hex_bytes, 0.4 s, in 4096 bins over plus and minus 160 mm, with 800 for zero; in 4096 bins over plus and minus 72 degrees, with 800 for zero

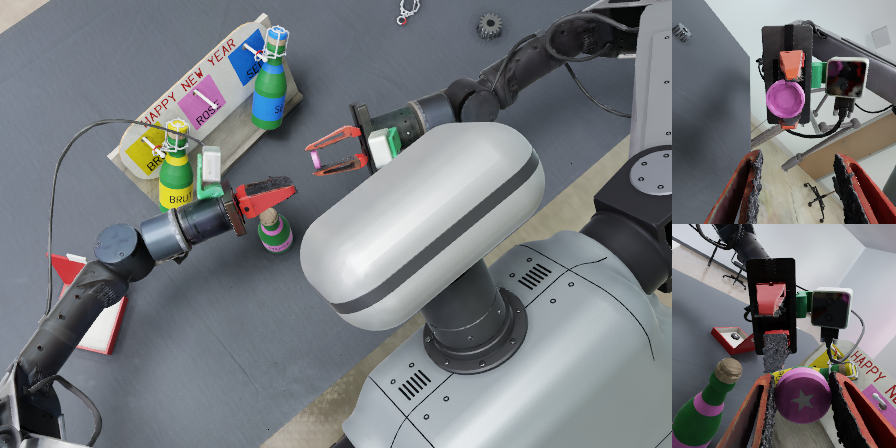R -22 835 300, -93 -4 -37, -29 -53 80, 27. L -73 839 256, 92 0 39, 22 -83 -52, 37. Camera 1064, 0 97 24, 100 0 0

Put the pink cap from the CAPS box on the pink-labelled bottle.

7F47C9993A1471B806FFF6338A258F98C75E8C68E2
